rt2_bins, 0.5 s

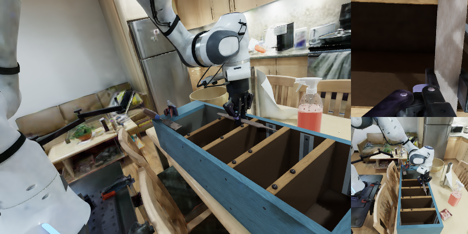R 621 -54 172, -1 1 -100, 100 -3 -1, 22. Camera 164 -440 483, 42 82 -39, 81 -53 -24

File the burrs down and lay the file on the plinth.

0 130 131 134 128 128 128 255
